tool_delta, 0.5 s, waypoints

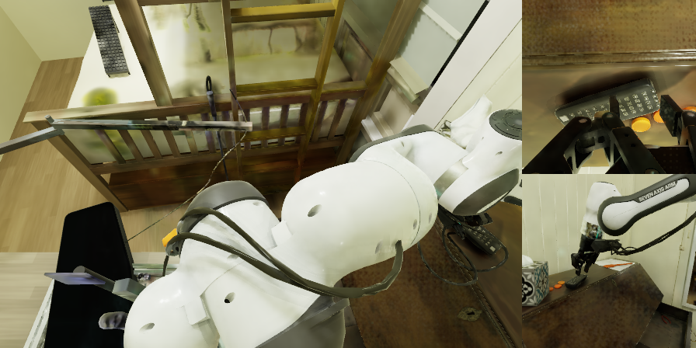R 495 609 294, 33 94 4, -17 2 98, 44. Camera 950, 0 83 56, 100 0 0

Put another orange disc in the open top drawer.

R391526570499499504501
